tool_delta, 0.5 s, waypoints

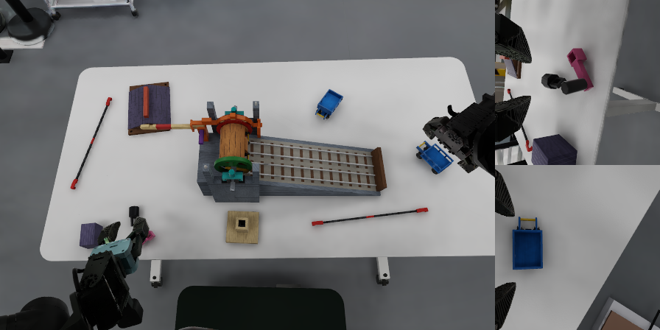R 454 768 354, 28 94 20, 58 0 -82, 79. L -314 792 193, -16 67 72, -97 2 -23, 43. Camera 860, -3 92 39, 100 4 0

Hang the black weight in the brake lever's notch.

R500500500500500500501 L507503506505496507501
